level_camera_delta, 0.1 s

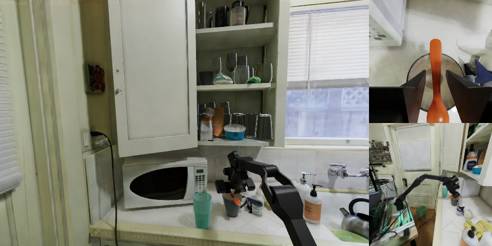R 233 457 868, -6 83 56, 99 -1 12, 33. Camera 569, 0 11 99, 100 2 0

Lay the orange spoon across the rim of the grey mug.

R500489496500500500501
